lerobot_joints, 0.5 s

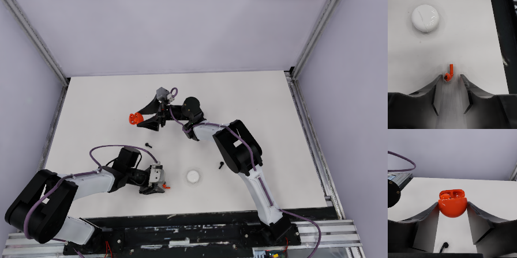R joints 34 140 93 67 -60 16, 400 147 183, -9 98 19, 100 9 1, 49. L joints -27 90 28 3 51 52, 189 77 19, -8 -84 -54, -100 9 1, 31. Camera -83 -31 918, 50 -2 -86, -4 -100 0
{"right_j1.pos": 33.7, "right_j2.pos": 139.5, "right_j3.pos": 92.5, "right_j4.pos": 67.2, "right_j5.pos": -59.8, "right_j6.pos": 16.5, "right_grip.pos": 59, "left_j1.pos": -27.5, "left_j2.pos": 89.5, "left_j3.pos": 27.7, "left_j4.pos": 3.0, "left_j5.pos": 51.0, "left_j6.pos": 51.9, "left_grip.pos": 37}

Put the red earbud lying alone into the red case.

{"right_j1.pos": 33.7, "right_j2.pos": 139.5, "right_j3.pos": 92.5, "right_j4.pos": 67.2, "right_j5.pos": -59.8, "right_j6.pos": 16.5, "right_grip.pos": 8, "left_j1.pos": -27.4, "left_j2.pos": 90.3, "left_j3.pos": 27.6, "left_j4.pos": 5.1, "left_j5.pos": 50.7, "left_j6.pos": 51.2, "left_grip.pos": 37}
